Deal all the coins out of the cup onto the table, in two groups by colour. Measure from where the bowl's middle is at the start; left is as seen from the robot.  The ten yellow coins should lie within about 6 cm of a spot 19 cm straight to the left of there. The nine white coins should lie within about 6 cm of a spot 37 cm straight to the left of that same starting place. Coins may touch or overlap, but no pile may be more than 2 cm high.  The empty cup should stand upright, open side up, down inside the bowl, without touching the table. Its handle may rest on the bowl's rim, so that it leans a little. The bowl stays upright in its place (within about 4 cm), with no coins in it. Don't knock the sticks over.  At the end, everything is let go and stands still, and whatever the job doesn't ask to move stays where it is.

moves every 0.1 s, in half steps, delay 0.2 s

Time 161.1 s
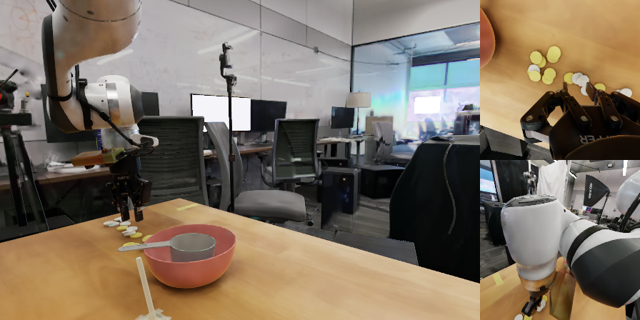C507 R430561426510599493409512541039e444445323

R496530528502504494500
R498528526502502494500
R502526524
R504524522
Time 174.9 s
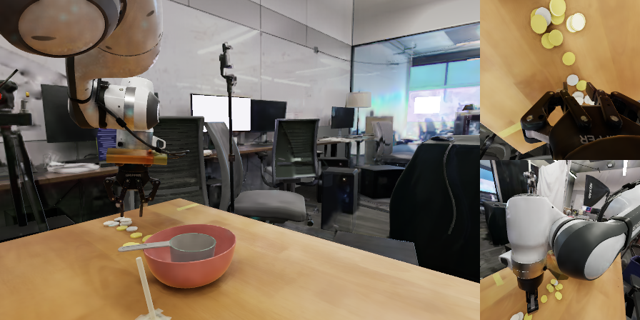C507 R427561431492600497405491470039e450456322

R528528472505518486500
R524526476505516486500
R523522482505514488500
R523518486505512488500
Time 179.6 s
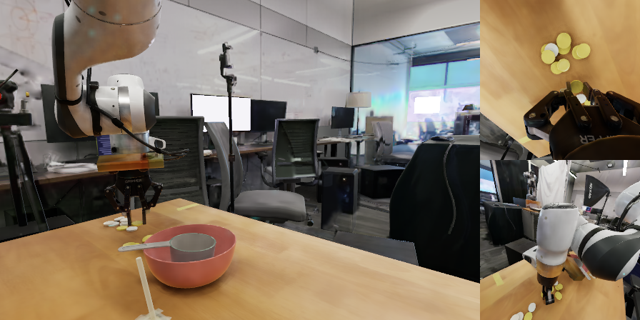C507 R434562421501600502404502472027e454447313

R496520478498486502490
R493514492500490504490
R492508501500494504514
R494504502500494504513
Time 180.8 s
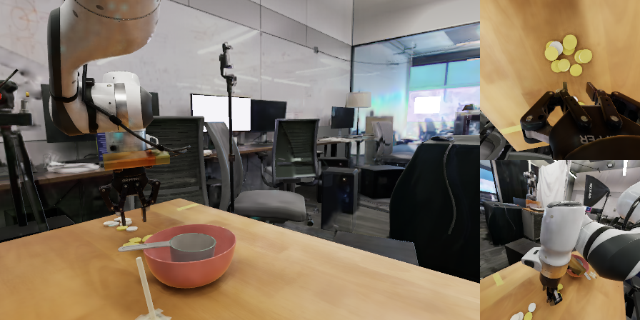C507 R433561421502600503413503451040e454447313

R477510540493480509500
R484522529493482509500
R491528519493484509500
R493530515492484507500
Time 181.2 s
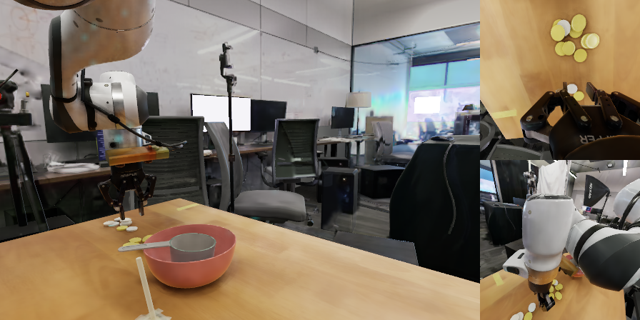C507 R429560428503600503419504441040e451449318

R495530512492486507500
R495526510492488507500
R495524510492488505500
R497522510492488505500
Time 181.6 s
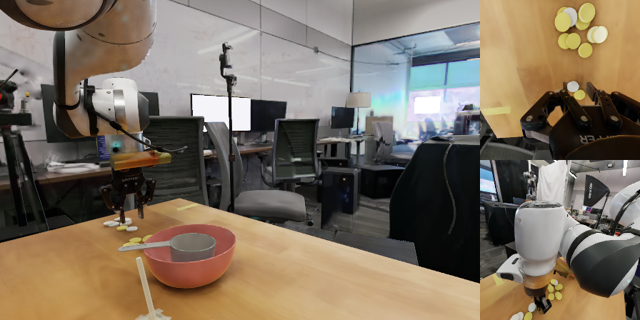C507 R428563431502600502424503436040e450453321

R497522510494488504500
R498518506494490504500
R500516502494494502500
R502512500494496502500
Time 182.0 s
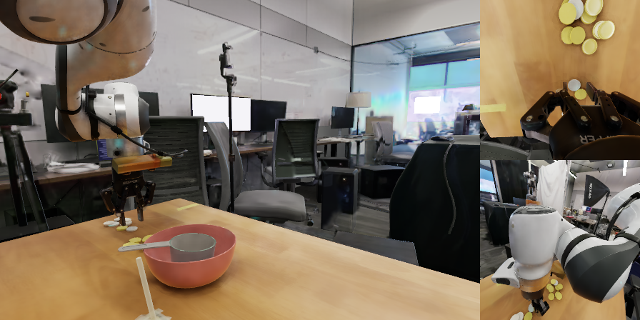C507 R427565433501600502426502432040e449455323

R502510500494496502500
R502508500494496502500
R504508498494496502500
R502506498
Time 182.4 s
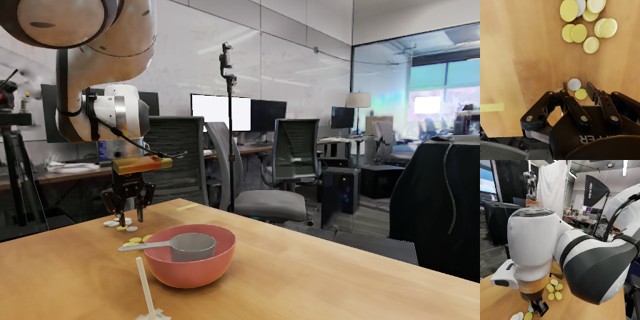C507 R427566433501600502427502432040e449456323

R498504500
R496500500
R494498500
R494496500
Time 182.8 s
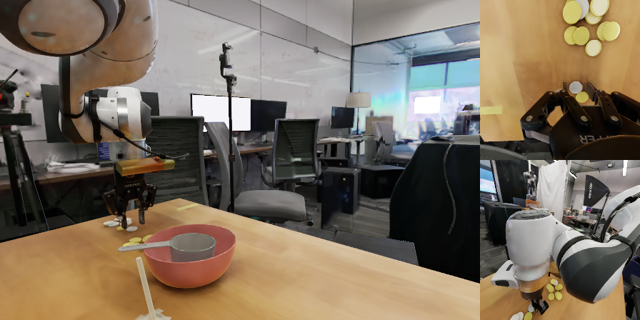C507 R428567433501600500428500431040e449457324

R496496498
R498496498
hold
hold
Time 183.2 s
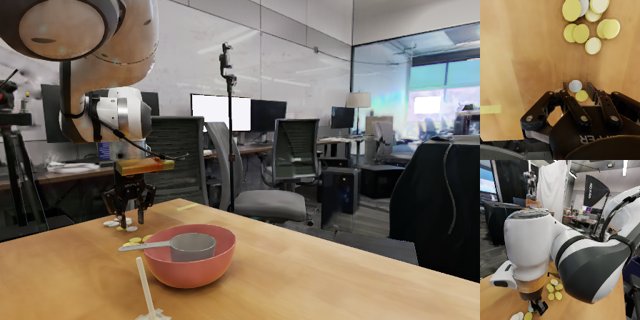C507 R427567433500600499428500430040e449458324

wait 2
R500506498
R500512500
R500514500
R500516500
R502516502
R504516504
R504516504
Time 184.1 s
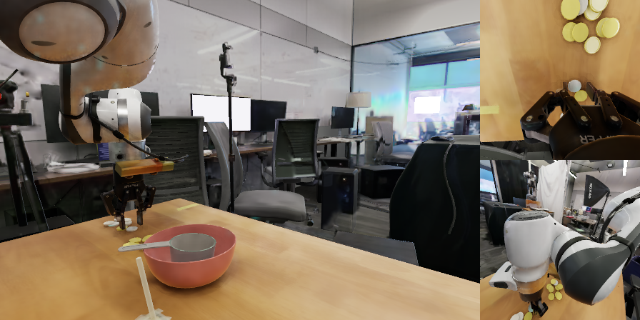C507 R426568433499600499428499430040e449458324

R506516506
R506518506
R506518506
R507516508
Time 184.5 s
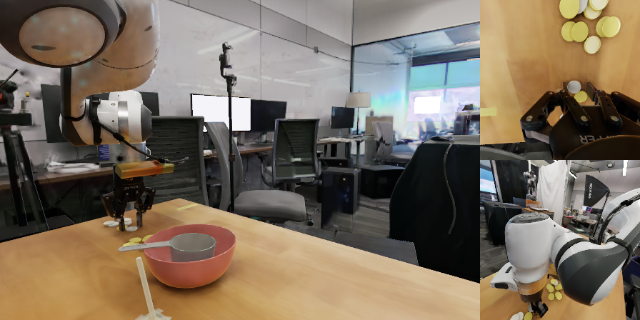C507 R426569433499600499428498431040e449459324

R505514508
R505512510502500496477
R505510510502498496477
R504476506502498496480
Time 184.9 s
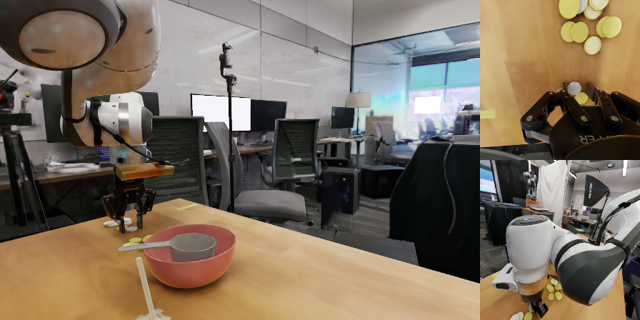C507 R426570432498600498428498431038e449460324

R500444500502498496489
R476432502500508506490
R454426499497520516490
R432446497494528523490
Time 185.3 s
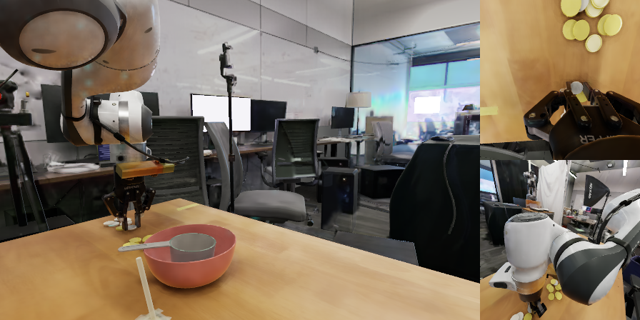C507 R425566434497600500428498431027e449459324

R417470496492534527490
R412496496490536529490
R406514499490536531490
R430526501494528523490
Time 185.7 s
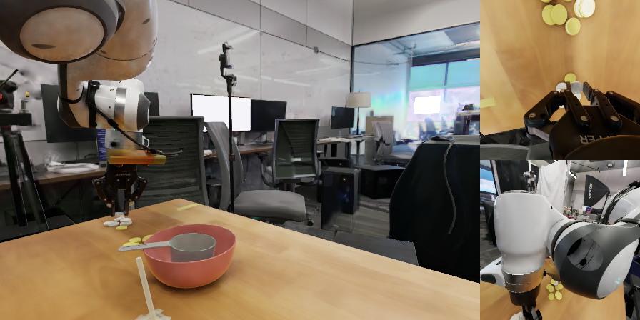C507 R416560435486599498421488440027e449458324

R456530507497518516490
R479524512501512510490
R493516513502510506490
R499506514504508504514
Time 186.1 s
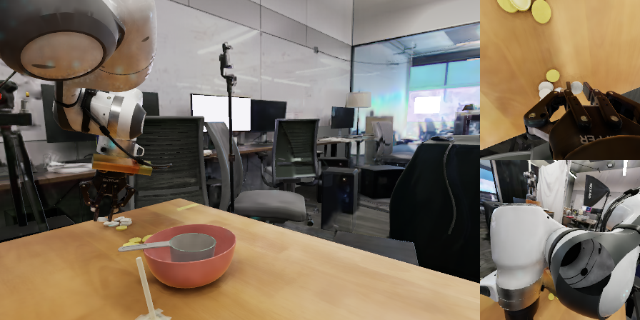C507 R406564433476597495417477449027e449462326

R501498514504508502513
R501474512504506500513
R501452512504506500500
R523454510503512490500
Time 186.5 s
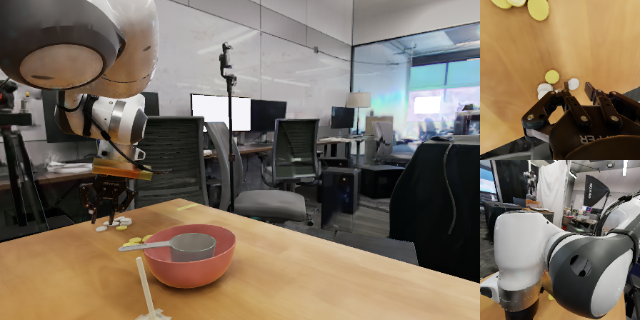C507 R406565434474597496417476450037e449464326

R546462505501520480500
R564482499500522472500
R568498495500522468500
R564508493500518468500
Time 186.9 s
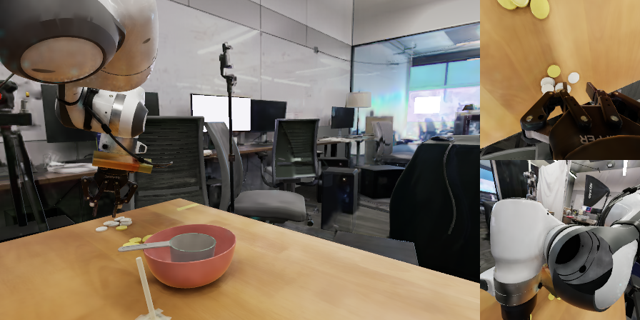C507 R408561436476597498414478454040e449462325

R546508493500514474500
R532510496500512476500
R524512498502510478500
R522514498502510478500
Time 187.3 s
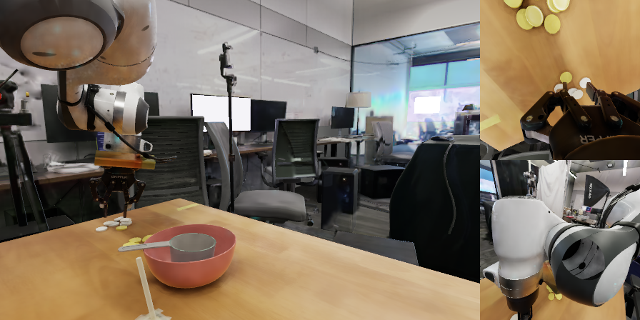C507 R414562436485599498409485460040e448459325

R522514500502510478500
R522512502505510480500
R522512502505510480500
R522508504507508481500
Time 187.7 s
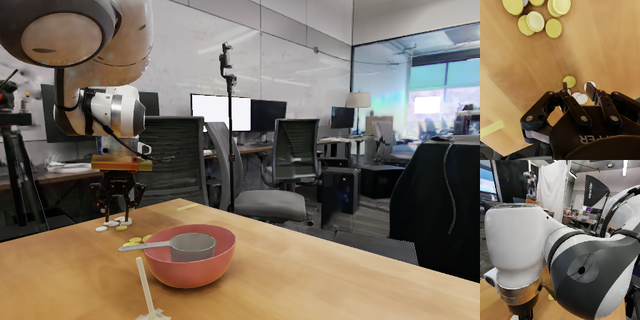C507 R416565435491600497407491464040e447459327

R518502505505506484500
R516498505505504488500
R514494503505504490500
R514494505505504490500
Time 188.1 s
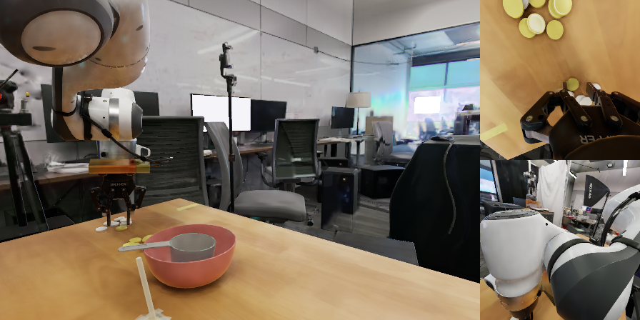C507 R417567435495600497406495466040e446458328

R514494503505504490500
R514494503505504490500
R510494501505502492500
R506494500504500494500
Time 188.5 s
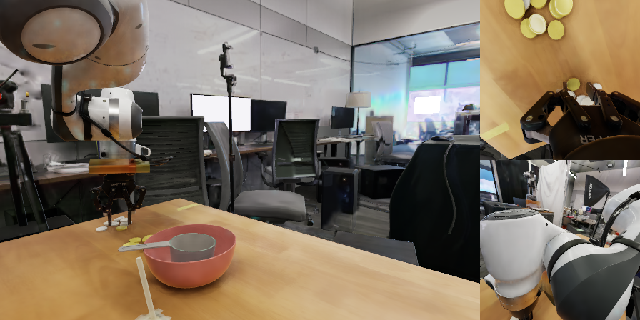C507 R418567435497600498406496467040e445458328

R502496496
hold
hold
hold
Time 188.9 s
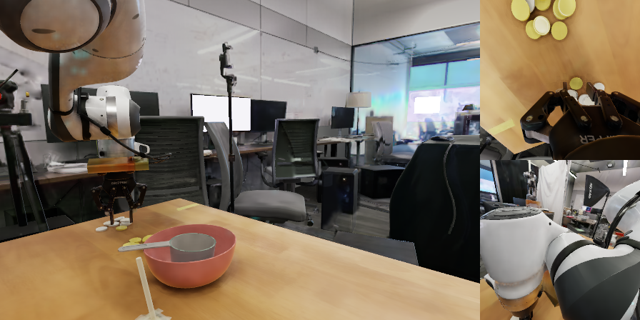C507 R419566436500600500405500467040e445455328

hold
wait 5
R496504504504510504500
R496506506508520503500
R494510506510528505500
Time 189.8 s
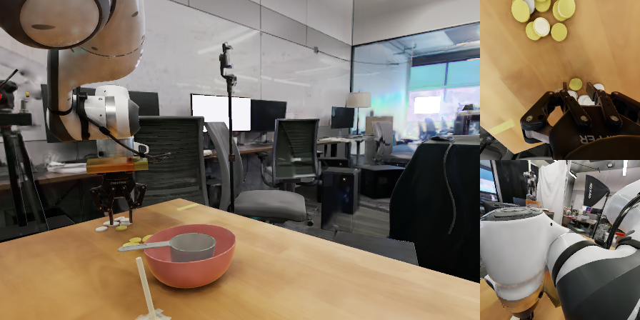C507 R419566435501600500405501468040e445455328

R494512502512532505500
R496514500508524503500
R498514496504514502500
R498512496502506502500
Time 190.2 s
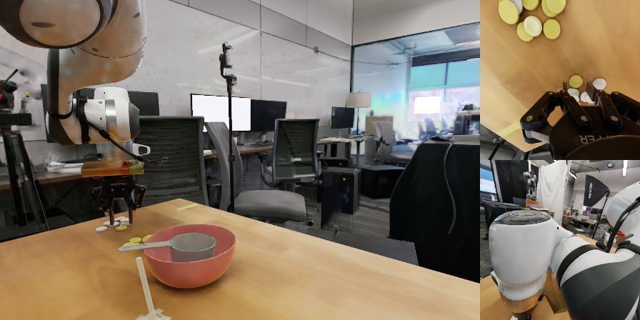C507 R418567437499600506402500481040e446455327

R498510500
R498510500
R498510502
R498512502
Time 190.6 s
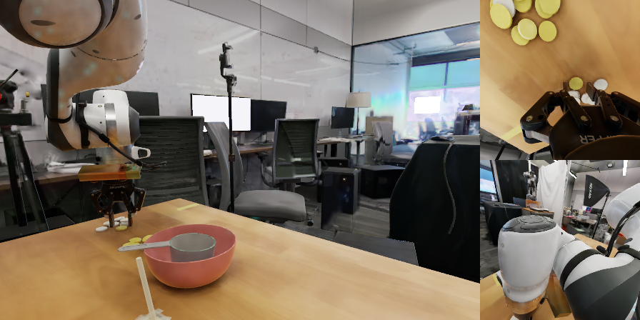C507 R418569437499600507401500483040e446455326

R498514502
R496514504
R496516504
R494514504
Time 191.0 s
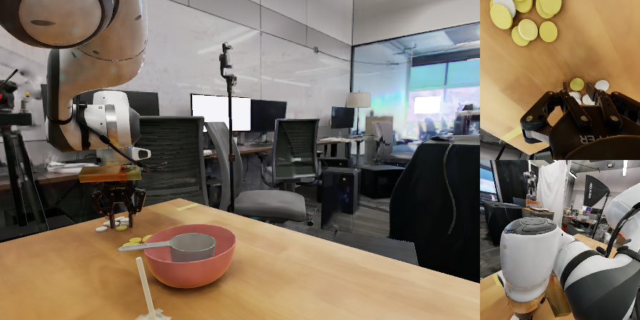C507 R419569436499600507401500484040e446455326

R494512504
R494510506500502500477
R494510504500502500477
R492476501498502502479
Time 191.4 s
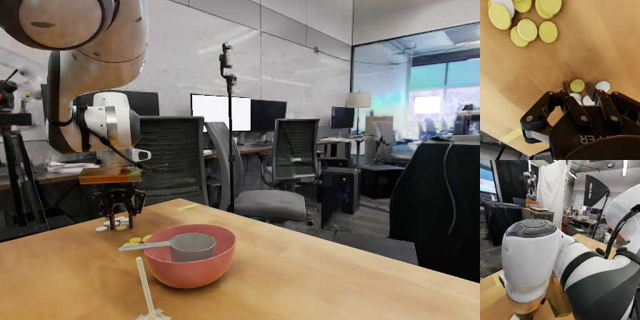C507 R419570436499600507401500484038e446456326

R492442497498502502489
R512434475496492500490
R536430449492484501490
R545444436490482499490
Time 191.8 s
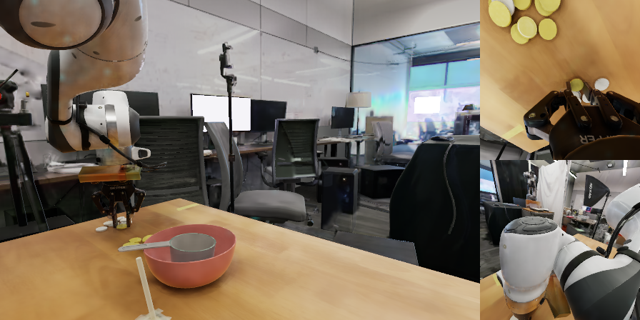C507 R418568438499600508401500484027e447455326

R556462422488478499490
R558476412486474499490
R548484418486474499490
R550494418486474499490
